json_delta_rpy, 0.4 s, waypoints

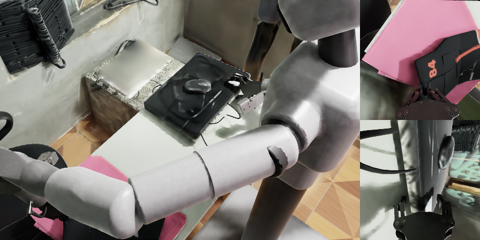R 328 -212 44, 84 3 -54, 54 2 84, 72. L 390 511 74, -13 -16 -98, -66 -72 21, 9. Camera -109 616 1002, 40 -48 -78, -77 -64 0

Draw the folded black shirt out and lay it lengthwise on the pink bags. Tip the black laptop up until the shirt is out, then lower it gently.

{"right": {"position": {"x": -14.9, "y": 0.9, "z": -4.7}, "rotation": {"roll": 0.2, "pitch": 5.2, "yaw": 0.1}}, "left": {"position": {"x": 30.6, "y": -8.8, "z": -5.8}, "rotation": {"roll": 4.9, "pitch": -4.0, "yaw": -16.1}, "grip": 0.00}}
